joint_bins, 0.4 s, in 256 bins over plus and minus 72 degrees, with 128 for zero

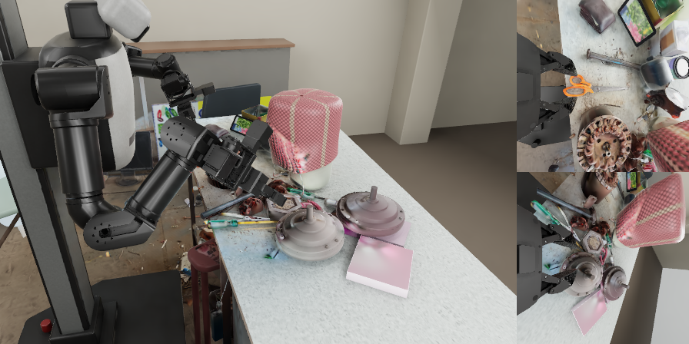R joints -5 -22 1 -138 40 84 78, 449 -249 153, 60 36 -71, 52 -85 1, 52. L joints 19 70 8 -137 129 47 72, 303 284 90, 33 -1 -94, -3 -100 0, 52. Camera 197 -1088 720, 21 85 -49, 97 -23 2

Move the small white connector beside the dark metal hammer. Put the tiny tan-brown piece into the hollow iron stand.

121 128 137 132 129 132 127 150 109 132 104 129 133 117 134 135
